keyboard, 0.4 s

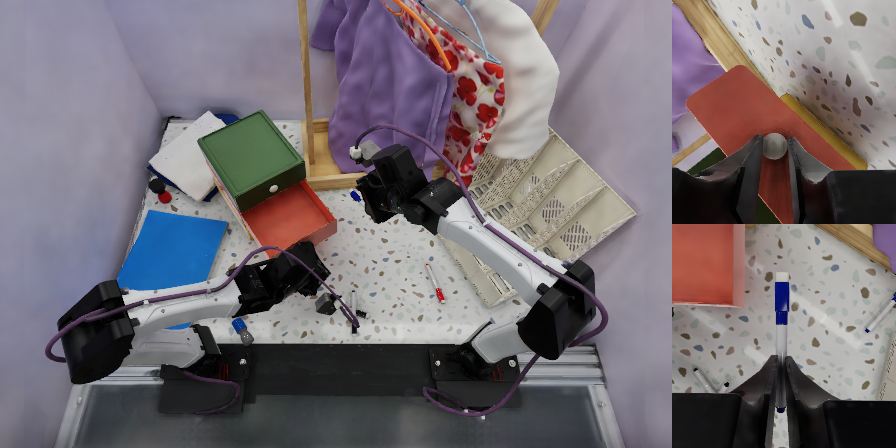R 74 758 469, -41 72 56, 81 1 58, 8. L -63 850 406, 43 66 62, -55 73 -40, 22. Camera 968, 0 87 49, 100 0 0

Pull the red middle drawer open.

R> x8 L> a2 w1 z14
